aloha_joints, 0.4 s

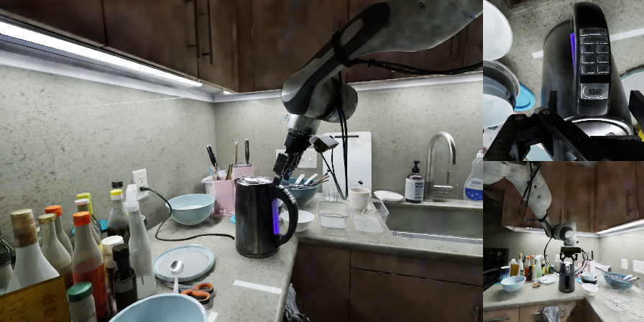R joints -2 12 -6 -110 19 140 -39, 684 -57 244, 34 13 -93, -35 94 1, 73. Camera 173 464 419, 80 -58 -15, -59 -81 -4
[-0.027, 0.204, -0.105, -1.919, 0.332, 2.449, -0.684, 0.83]

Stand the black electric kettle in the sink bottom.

[-0.028, 0.299, -0.081, -1.918, 0.372, 2.539, -0.728, 0.83]
